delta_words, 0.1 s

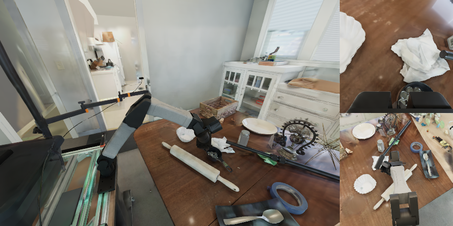R 191 508 499, 37 78 50, 91 -20 -37, 2. Camera 555, -1 47 88, 100 3 0

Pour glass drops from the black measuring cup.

R right 6 up 32 near 3 tipright 4 close 2
